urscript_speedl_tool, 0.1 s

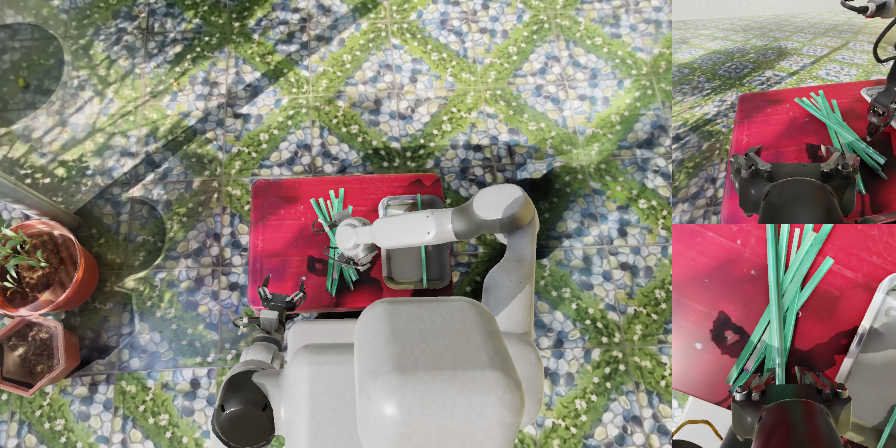R 37 1383 306, 0 100 0, 90 0 44, 29. L -153 1319 250, 11 58 80, 99 0 -13, 88. Camera 1433, -1 96 29, 100 1 0

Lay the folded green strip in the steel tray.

speedl(in_tool([-0.010, -0.031, 0.008, 0.01, 0.01, -0.07]), a=5) # right
rq_move(169) # right
speedl(in_tool([0.000, 0.000, 0.000, 0.00, 0.00, 0.00]), a=5) # left
rq_move(0) # left
